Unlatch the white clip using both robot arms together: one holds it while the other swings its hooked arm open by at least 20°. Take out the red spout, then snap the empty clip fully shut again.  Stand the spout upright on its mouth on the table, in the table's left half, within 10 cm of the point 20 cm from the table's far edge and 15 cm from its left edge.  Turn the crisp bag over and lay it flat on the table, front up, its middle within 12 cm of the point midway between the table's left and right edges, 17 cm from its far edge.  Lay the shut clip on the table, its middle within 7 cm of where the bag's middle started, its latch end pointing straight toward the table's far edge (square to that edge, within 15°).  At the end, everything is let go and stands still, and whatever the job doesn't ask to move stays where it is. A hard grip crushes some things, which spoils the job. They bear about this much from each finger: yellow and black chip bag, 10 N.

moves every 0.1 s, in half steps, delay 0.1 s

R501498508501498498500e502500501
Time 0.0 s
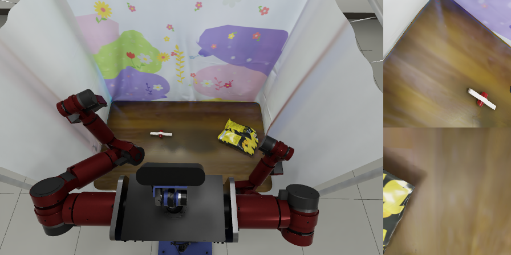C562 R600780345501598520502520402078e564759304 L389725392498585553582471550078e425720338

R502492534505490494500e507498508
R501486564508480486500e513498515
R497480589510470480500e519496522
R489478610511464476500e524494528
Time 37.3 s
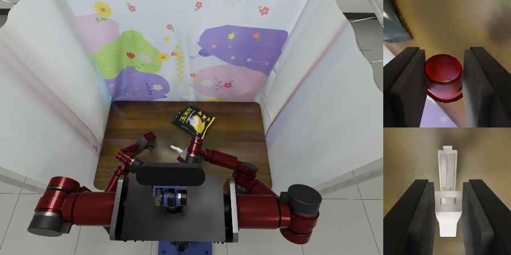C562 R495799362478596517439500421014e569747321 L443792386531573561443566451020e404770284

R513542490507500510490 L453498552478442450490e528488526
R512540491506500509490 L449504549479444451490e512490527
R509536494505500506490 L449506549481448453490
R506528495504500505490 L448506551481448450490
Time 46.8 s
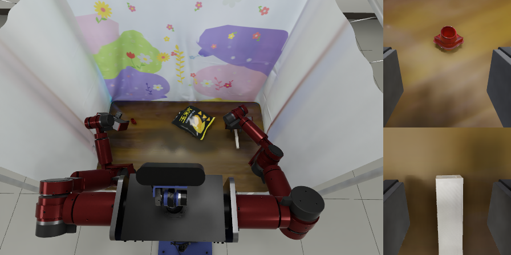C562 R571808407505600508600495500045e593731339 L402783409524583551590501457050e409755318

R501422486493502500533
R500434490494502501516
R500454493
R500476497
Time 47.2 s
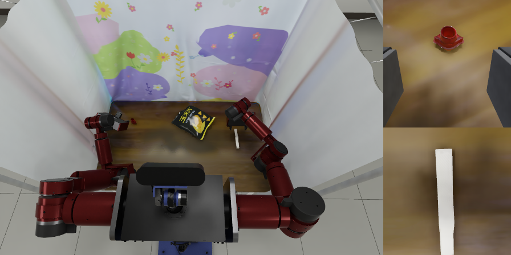C562 R571794404505600503600495499078e596728341 L402783409524583551590501457050e409755318

R502494501e491504498
Re488504499
R494502498
hold
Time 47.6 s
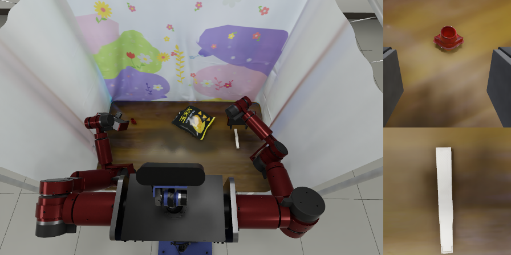C562 R571793404505600503600495499078e596728341 L402783409524583551590501457050e409755318

hold
hold
hold
hold
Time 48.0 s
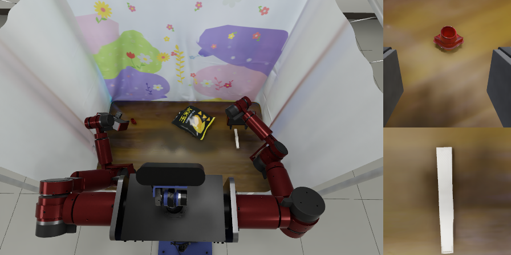C562 R571793404505600503600495499078e596728341 L402783409524583551590501457050e409755318

hold
hold
hold
hold
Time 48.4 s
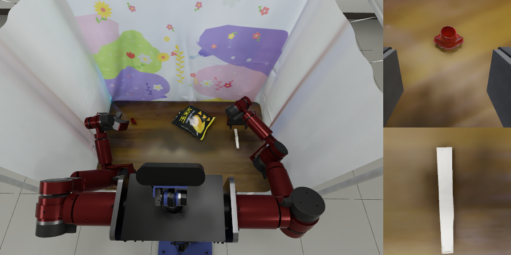C562 R571793404505600503600495499078e596728341 L402783409524583551590501457050e409755318

hold
hold
hold
hold
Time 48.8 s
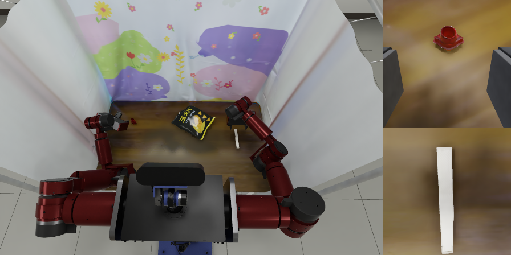C562 R571793404505600503600495499078e596728341 L402783409524583551590501457050e409755318

hold
hold
hold
hold
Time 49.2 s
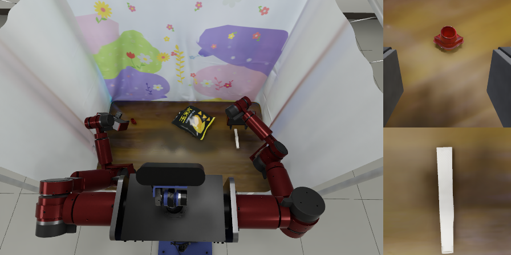C562 R571793404505600503600495499078e596728341 L402783409524583551590501457050e409755318

done
